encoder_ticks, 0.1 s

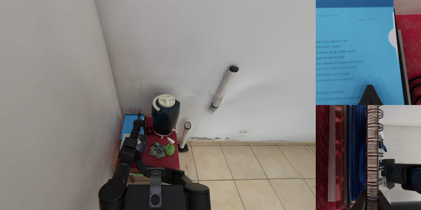R joints -28 -4 81 -65 64 -14 49, 416 185 85, 92 40 2, -2 1 100, 12. L joints 55 -1 -18 31 16 6 -45, 714 169 93, 62 -2 -78, -2 -100 1, 0. Camera -96 12 1228, 69 -2 -72, 0 -100 3
1735,2007,2966,1303,2776,1884,2610,12,2671,2034,1847,2395,2230,2121,1531,0

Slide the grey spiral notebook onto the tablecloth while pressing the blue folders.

1766,2023,3003,1237,2801,1896,2622,0,2674,2036,1847,2380,2231,2121,1523,0
